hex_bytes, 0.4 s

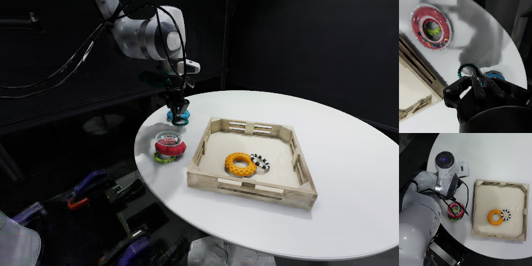R -89 319 637, -1 100 -1, -68 0 73, 13. Camera 361, 0 52 85, 100 0 0

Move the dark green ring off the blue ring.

8157BC884800800800FEB
